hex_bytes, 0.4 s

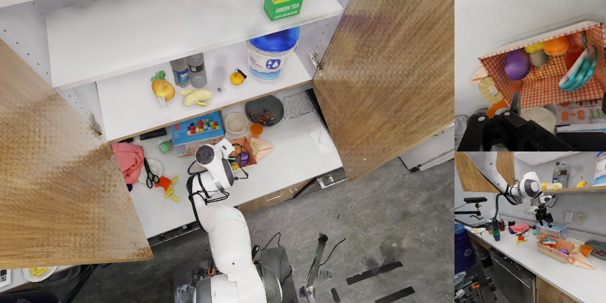R -19 1095 419, 17 94 30, -99 15 7, 89. Camera 1356, 0 92 39, 100 0 0

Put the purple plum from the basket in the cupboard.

80C773A3A8D48F18B4008
